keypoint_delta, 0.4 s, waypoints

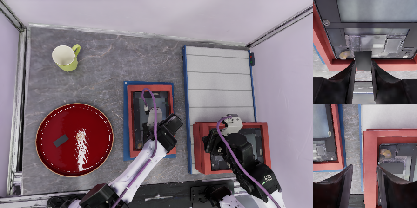R 381 696 -33, -1 83 56, 100 0 2, 39. L 171 837 -51, 0 100 6, 100 -1 7, 25. Camera 900, 23 96 13, 97 -23 0

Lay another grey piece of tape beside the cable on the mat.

R500500500495500500504500500 L499529501488501492501499495
